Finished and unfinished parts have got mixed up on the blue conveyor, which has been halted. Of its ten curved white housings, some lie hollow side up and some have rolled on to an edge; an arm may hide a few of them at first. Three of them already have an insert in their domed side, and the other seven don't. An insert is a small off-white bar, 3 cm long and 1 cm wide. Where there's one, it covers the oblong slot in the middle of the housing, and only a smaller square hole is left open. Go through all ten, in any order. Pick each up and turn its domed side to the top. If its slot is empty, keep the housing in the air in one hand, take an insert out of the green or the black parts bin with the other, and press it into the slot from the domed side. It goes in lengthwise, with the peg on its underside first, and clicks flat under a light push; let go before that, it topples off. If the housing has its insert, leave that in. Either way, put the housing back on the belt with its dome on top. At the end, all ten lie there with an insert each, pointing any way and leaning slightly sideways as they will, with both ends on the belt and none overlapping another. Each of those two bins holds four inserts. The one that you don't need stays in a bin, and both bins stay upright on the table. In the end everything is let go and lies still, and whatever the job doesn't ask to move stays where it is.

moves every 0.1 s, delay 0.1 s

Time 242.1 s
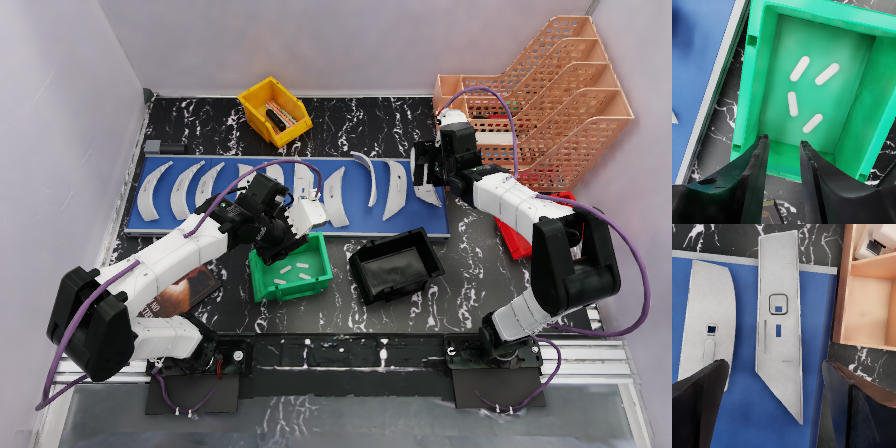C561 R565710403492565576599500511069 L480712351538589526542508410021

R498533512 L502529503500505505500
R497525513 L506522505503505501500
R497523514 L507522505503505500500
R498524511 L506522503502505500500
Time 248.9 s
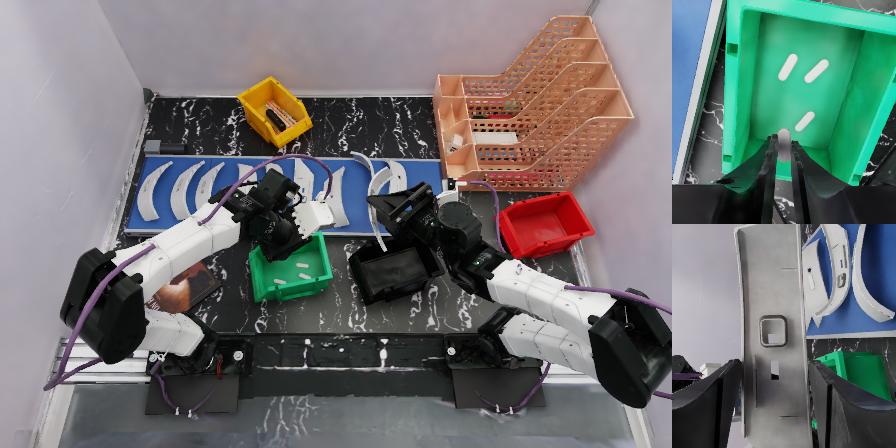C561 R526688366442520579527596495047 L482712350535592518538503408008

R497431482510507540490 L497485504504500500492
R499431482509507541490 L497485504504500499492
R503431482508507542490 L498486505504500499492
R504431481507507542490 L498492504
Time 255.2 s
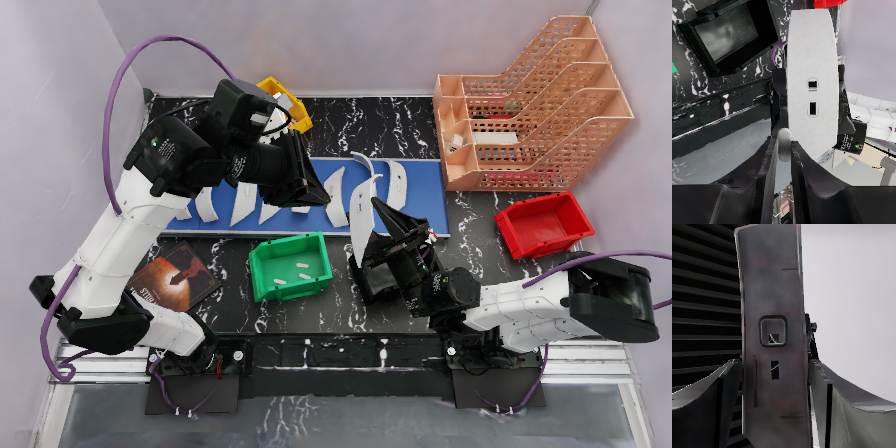C561 R518650343454465582432573494048 L504642342564569533573432499008

L511497498496492496492
L510499501499495497492
L511501501501496498492
L510503501501498498492
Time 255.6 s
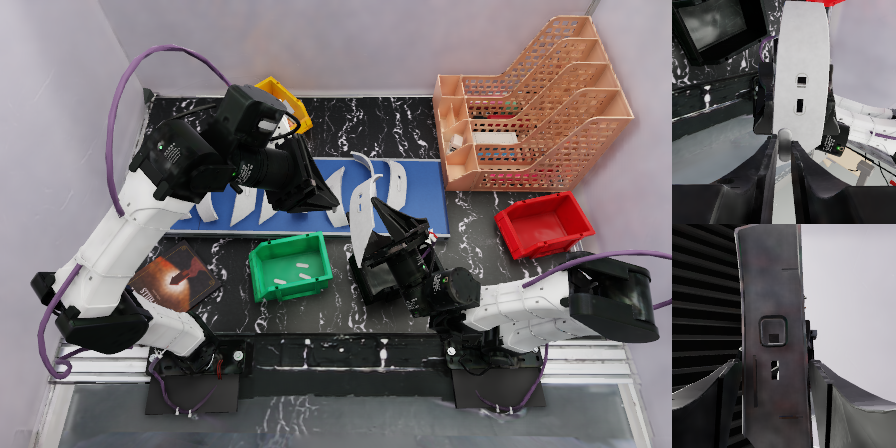C561 R518650343454465582432573494048 L507642340564569533571430508008

L509501501502498498492
L508501501502498498492
L509500500503498498492
L507499500503499498492
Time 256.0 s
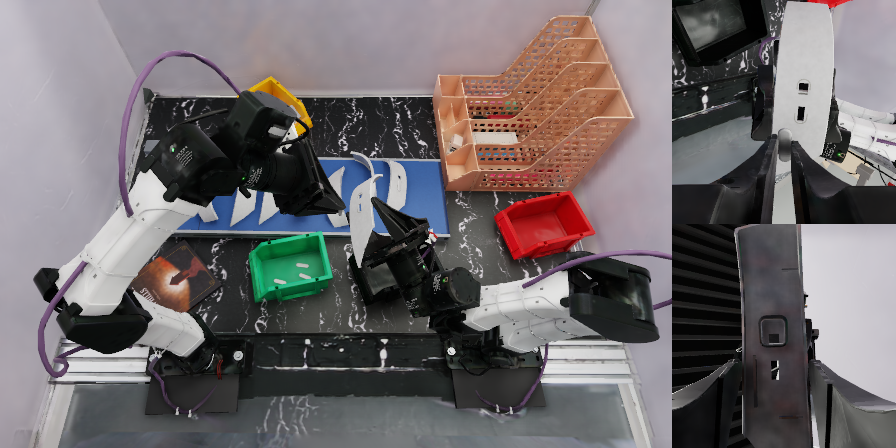C561 R518650343454465582432573494048 L509645340564570533571431510008

L504497500503499498492
L502494501503499497492
L501494500503499498492
L501494500502499498492
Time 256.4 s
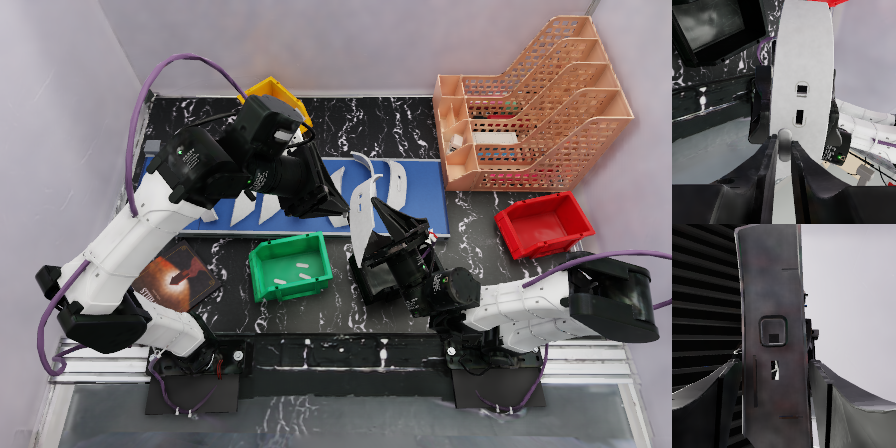C561 R518650343454465582432573494048 L511646340564570533571431509008

L501494499502499498492
L500494500502499498492
L500495499
L499496499
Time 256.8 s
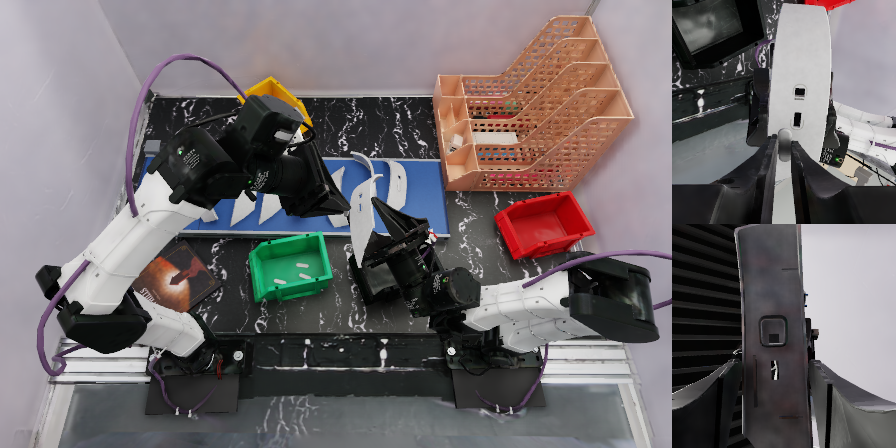C561 R518650343454465582432573494048 L511645340564569534571430510008

L499497499
hold
hold
hold
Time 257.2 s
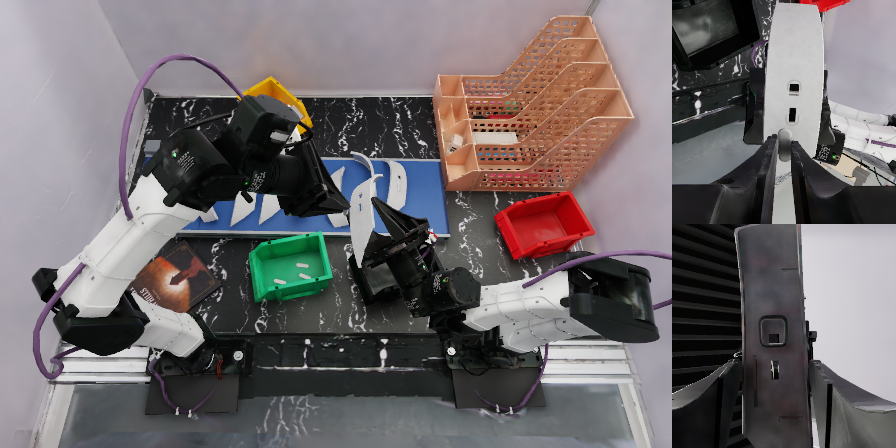C561 R518650343455465582432573494048 L511644340565568535570429509008

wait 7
L504504502500501501492
L508506504500502501492
L510507505
L509507505
L509506504500503501492
L509505504500503500492
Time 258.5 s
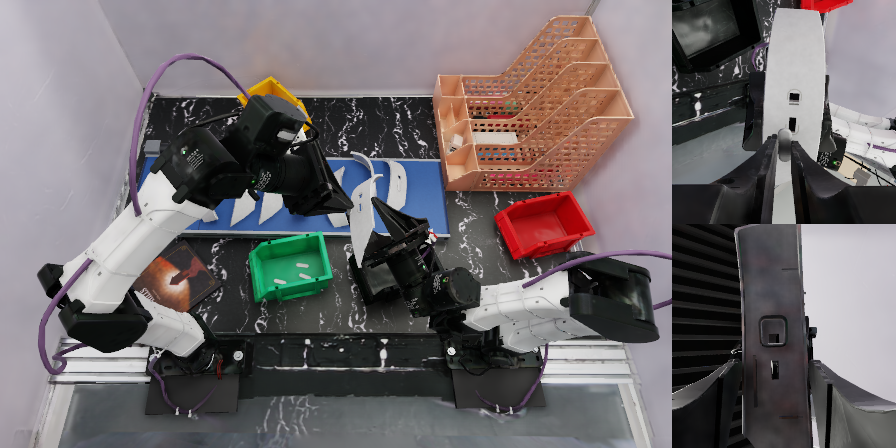C561 R518650343455465582432573494048 L512645341564568535570429509008

L510505505500504500492
L510505505501504500492
L509504503501504500492
L507502501501504500492
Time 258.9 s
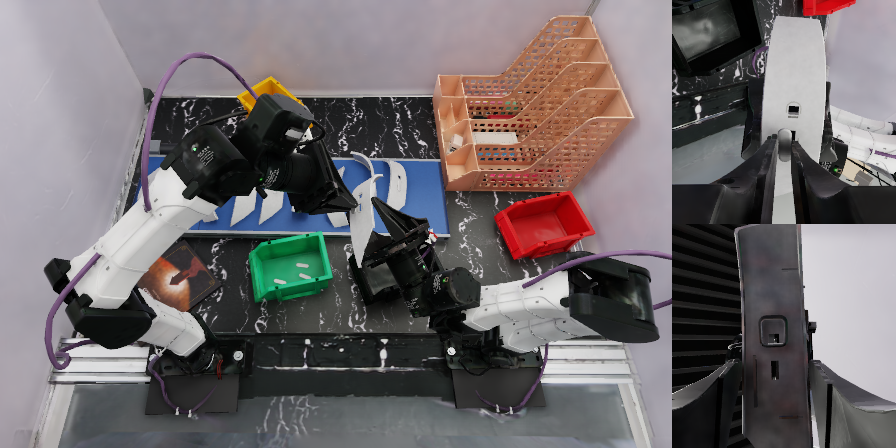C561 R518650343455465582432573494048 L514647343564569534571430509008

L505502500500504500492
L504501499500504500492
L504501499500504500492
L504500498500504499492
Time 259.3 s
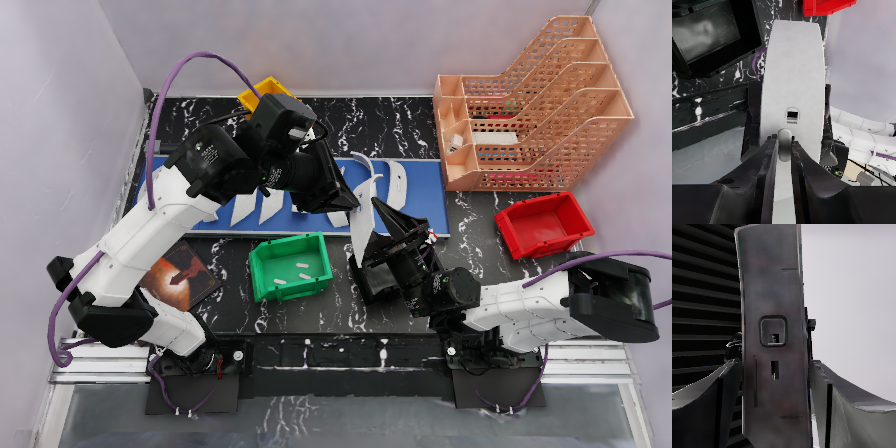C561 R518650343455465582432573494048 L515647343564569534571430508008

L504500498500503499492
L504500498
L503500499
L502500501
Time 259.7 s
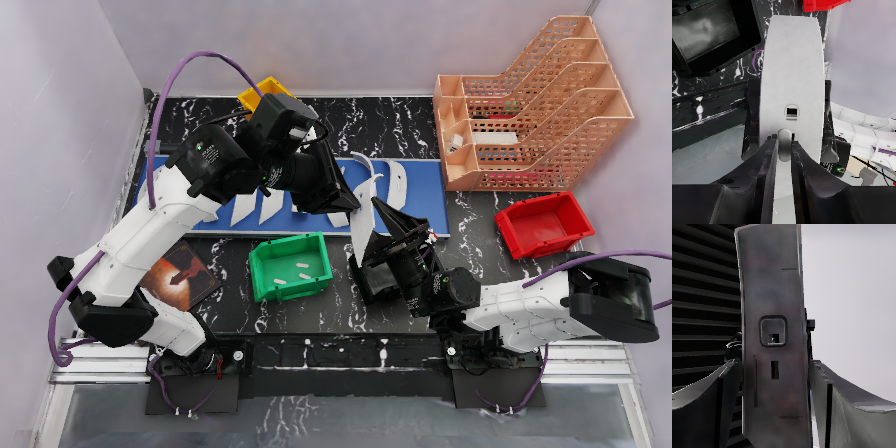C561 R518650343455465582432573494048 L515647343565569533571430506008

L502501501
L502501501
hold
L499502500
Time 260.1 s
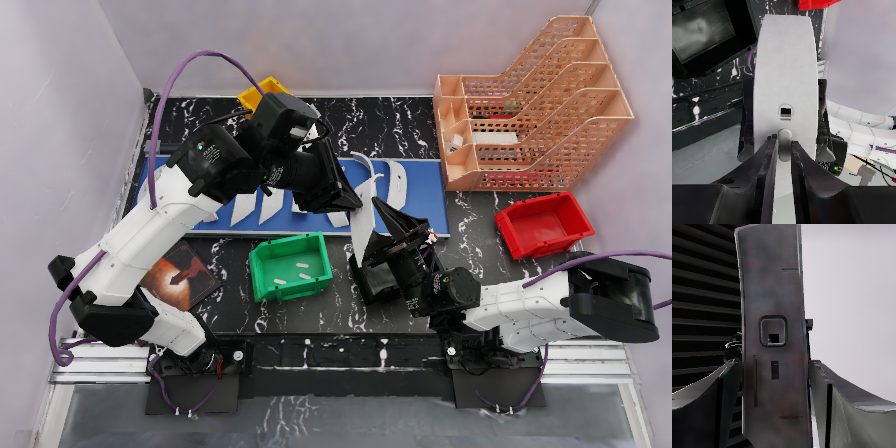C561 R518650343455465582432573494048 L516647343566568532570429505008

L498502500
L498502500
L498502500
L499502500
L500503500
L501503500
L501503500
L501503501
L500503501
L500502502
L500502502
L500502501
L500502501
L500502501
L500502501
L500502501
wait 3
L501503501
L501505502499500501492
L502506502498500502492
R500498500 L502507502
R500497500 L503508502
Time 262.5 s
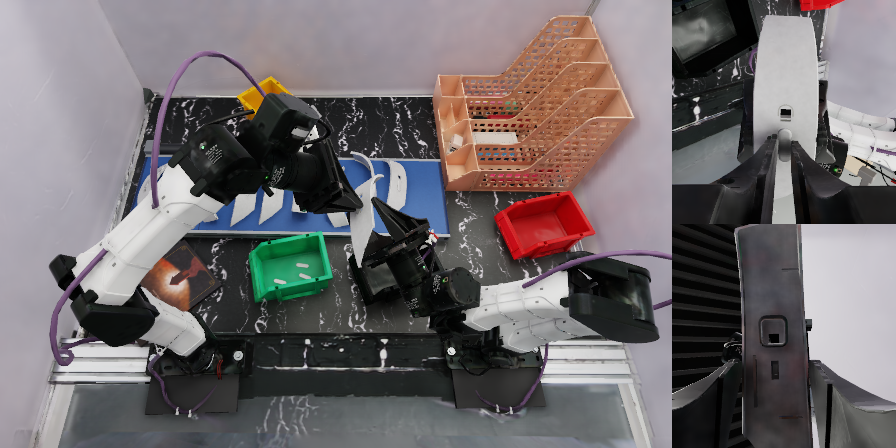C561 R518651343455466582433574494048 L516648343565569532571430506008

R499496499 L503508501498501502492
R498494498 L504510501497501502492
R498493497501498502490 L505510500497501502492
R496490496502497502490 L507513499496502503492
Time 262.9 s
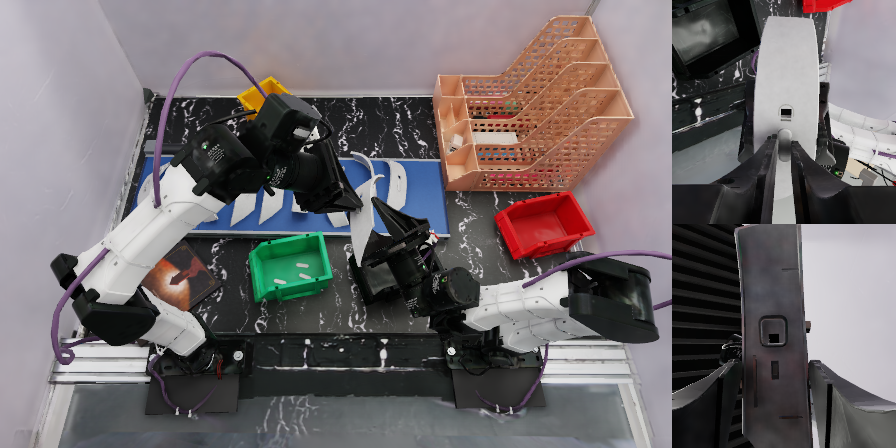C561 R518651344455466583433574494048 L516648344565569533571430506008

R494487495503496502490 L508516497494503503492
R491482493504495503490 L511521496493504504492
R488477491505493504490 L513524493491505505492
R485473490507492504490 L514527490490506505492
